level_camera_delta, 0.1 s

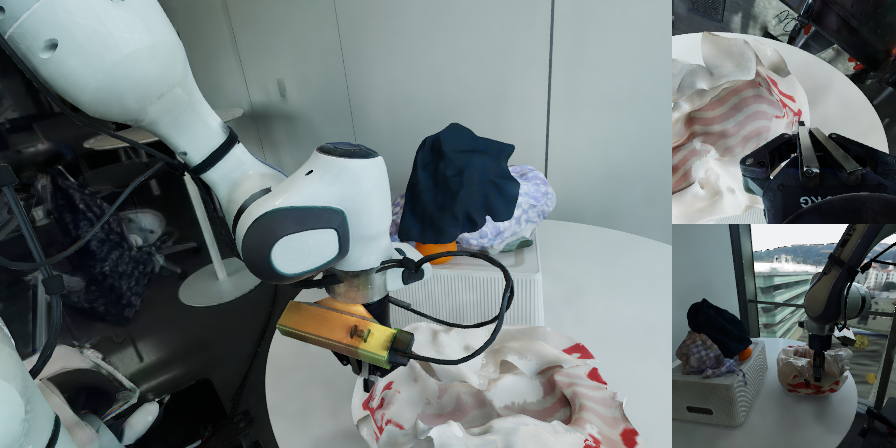R -31 445 434, -7 100 3, -88 -8 47, 3. Camera 571, -7 40 91, 99 17 0

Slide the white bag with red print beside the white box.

R488502512500506500497
